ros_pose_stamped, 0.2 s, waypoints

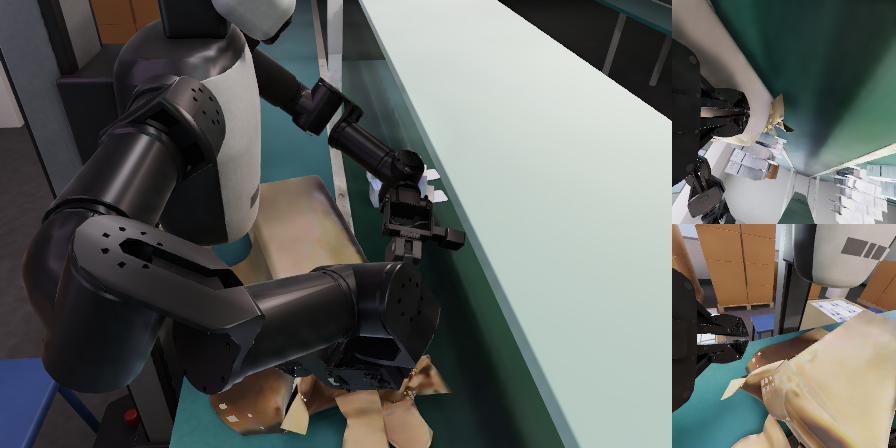R 121 -292 194, -59 50 -63, 63 -21 -75, 3. L 351 -124 86, -16 -84 -52, 15 -54 83, 3. Camera 181 -809 818, 6 81 -58, 100 -7 0
right_pose: {position: {x: 0.1209, y: -0.2916, z: 0.1938}, orientation: {x: -0.766, y: -0.480, z: 0.132, w: 0.407}}
right_gripper: {position: 0.0030}
left_pose: {position: {x: 0.3514, y: -0.1242, z: 0.0860}, orientation: {x: 0.871, y: 0.027, z: -0.104, w: 0.479}}
left_gripper: {position: 0.0028}

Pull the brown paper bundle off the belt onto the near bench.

right_pose: {position: {x: 0.1207, y: -0.2915, z: 0.1937}, orientation: {x: -0.766, y: -0.480, z: 0.132, w: 0.407}}
right_gripper: {position: 0.0034}
left_pose: {position: {x: 0.3370, y: -0.1291, z: 0.0809}, orientation: {x: 0.869, y: 0.019, z: -0.118, w: 0.480}}
left_gripper: {position: 0.0033}
